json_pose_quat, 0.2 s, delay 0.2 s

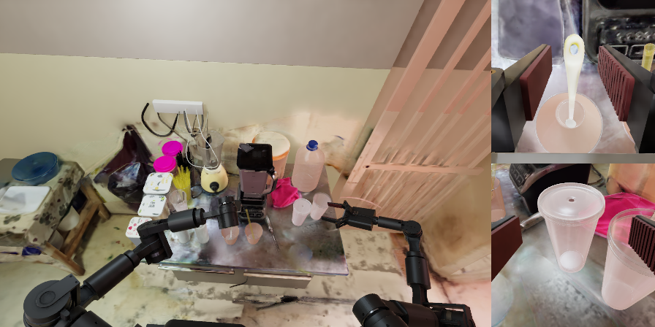R 580 -438 202, 43 79 -43, 88 -47 2, 83. L 562 19 191, 45 0 -89, -2 -100 -1, 39. Camera -73 -65 1228, 68 3 -74, 6 -100 2
{"right": {"position": [0.580, -0.438, 0.202], "rotation": [0.269, -0.723, -0.439, -0.461], "gripper": 0.083}, "left": {"position": [0.562, 0.019, 0.191], "rotation": [0.001, -0.973, 0.012, -0.231], "gripper": 0.039}}

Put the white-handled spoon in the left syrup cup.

{"right": {"gripper": 0.085}, "left": {"position": [0.525, 0.033, 0.252], "rotation": [0.001, -0.973, 0.011, -0.229], "gripper": 0.069}}
